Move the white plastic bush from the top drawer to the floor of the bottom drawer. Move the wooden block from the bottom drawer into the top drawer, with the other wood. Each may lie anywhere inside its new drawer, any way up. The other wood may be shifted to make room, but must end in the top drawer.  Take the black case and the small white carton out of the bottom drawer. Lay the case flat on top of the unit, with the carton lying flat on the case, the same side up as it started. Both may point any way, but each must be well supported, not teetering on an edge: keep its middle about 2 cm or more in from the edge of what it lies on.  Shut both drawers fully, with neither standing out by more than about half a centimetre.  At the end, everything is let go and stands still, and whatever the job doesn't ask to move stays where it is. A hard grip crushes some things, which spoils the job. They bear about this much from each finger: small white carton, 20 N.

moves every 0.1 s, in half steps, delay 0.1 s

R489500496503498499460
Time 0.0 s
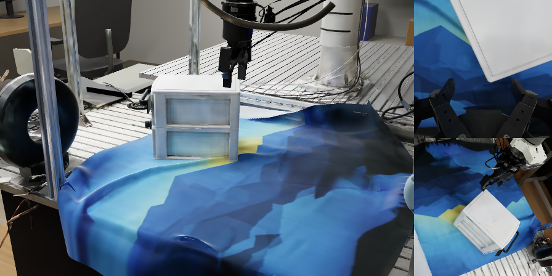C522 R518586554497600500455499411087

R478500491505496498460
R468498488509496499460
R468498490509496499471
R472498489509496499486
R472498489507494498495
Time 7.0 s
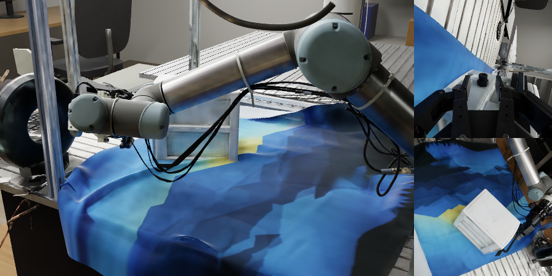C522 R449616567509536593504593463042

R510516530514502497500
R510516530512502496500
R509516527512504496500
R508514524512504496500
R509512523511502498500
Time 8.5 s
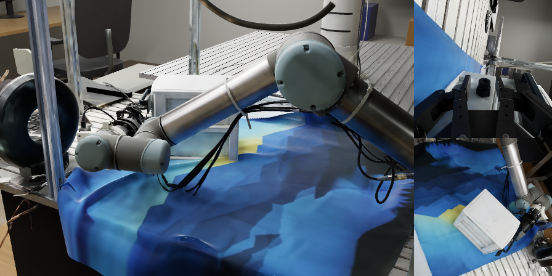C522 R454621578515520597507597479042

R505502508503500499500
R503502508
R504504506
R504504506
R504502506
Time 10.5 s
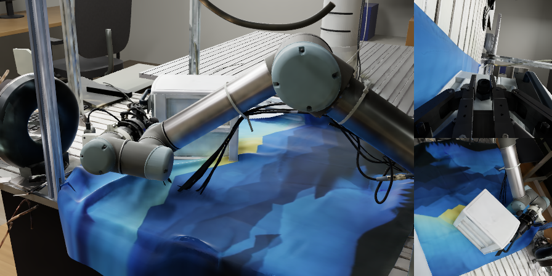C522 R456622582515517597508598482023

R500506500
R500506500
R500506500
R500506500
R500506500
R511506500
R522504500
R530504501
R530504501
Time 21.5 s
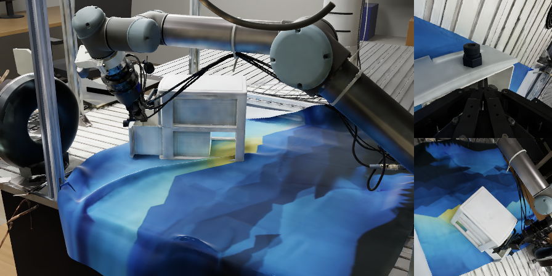C522 R454619584523580556496558418001

R487500499495498507500
R475500499491494512500
R470502499491492514500
R471502498493492512500
R470502499493494512500
R467502498492492514500
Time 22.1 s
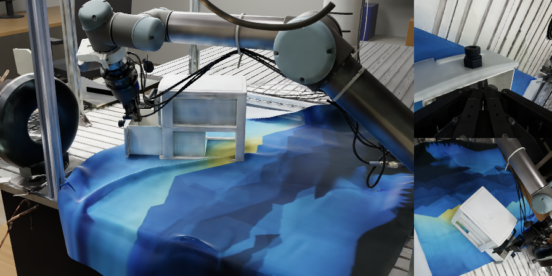C522 R448619584511585551495552415001

R466504500490492515500
R475502499493494512500
R473502498491494512500
R471502498491494512500
R465502497491492514500
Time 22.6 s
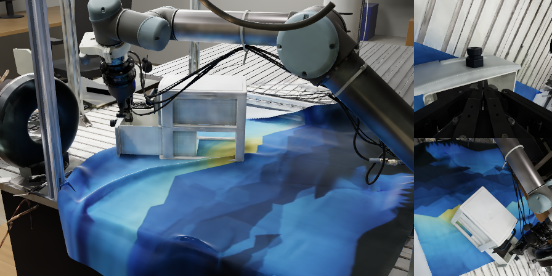C522 R441619584499589546495545411001

R467500498491494514500
R475500499494494511500
R477500498491496512500
R477500498491496512500
R475500497491496512500
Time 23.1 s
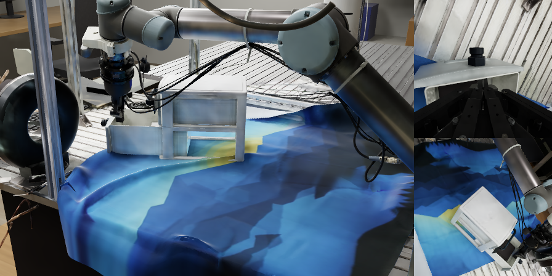C522 R436619583490591540494540408001

R477502498492496510500
R479500498495496509500
R481500499493496508500
R485500499496496505500
R488502498496498505500
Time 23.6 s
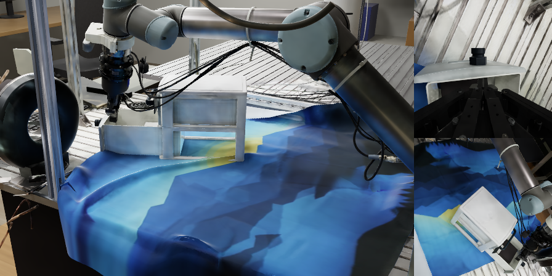C522 R431619583483592535495534406001

R485502499496498505500
R486502497495498507500
R487502499496498505500
R490504498496498505500
R487500499
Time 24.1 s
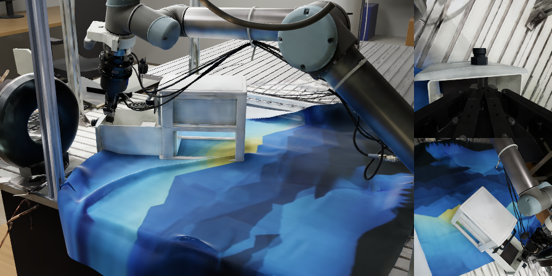C522 R429619583479592532495532405001

R490504498497498503500
R492504499
R493508497497498503500
R494506498
R493506497497500503500
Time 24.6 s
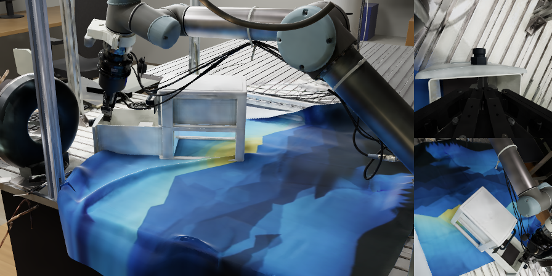C522 R427619583476592530495530405001

R494502498
R492502499499500504500
R492504499
R492504499499498504500
R492500499
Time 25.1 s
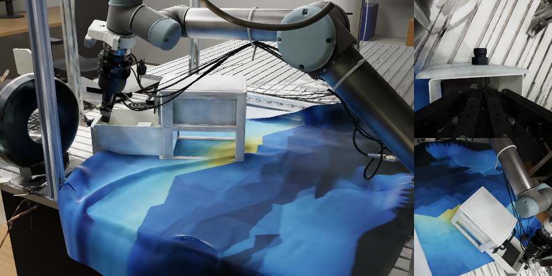C522 R426619583474592529495529404001

R494504498497498503500
R494502498
R494504498
R494502500
R496504499
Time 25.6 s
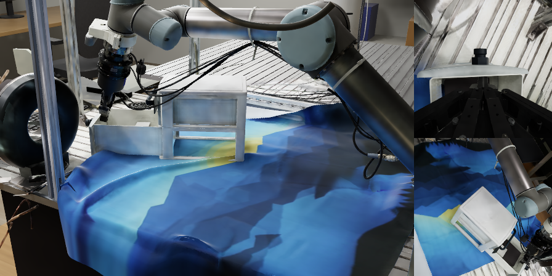C522 R425618583473592528495528404001

R499508497
R499506497
R499506497
R499506497
R499504497
R499504497
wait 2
